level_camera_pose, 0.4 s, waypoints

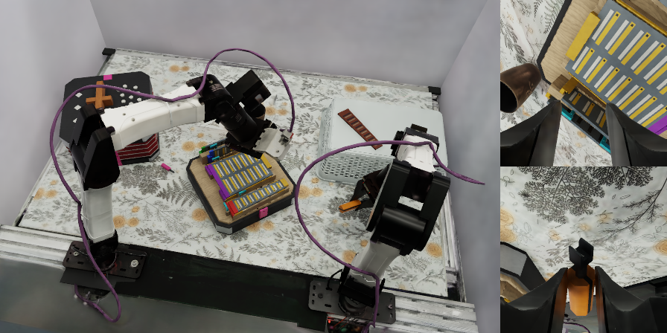R 285 908 520, -21 97 6, 40 15 -91, 20. L 9 810 631, 45 89 12, -46 34 -82, 34. Camera 988, 1 82 57, 100 -1 0
R571727380479597506540515409020 L502702408545589512454534418034

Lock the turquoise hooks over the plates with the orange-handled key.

R542706387436576511523532408000 L514690392559581504422558475040
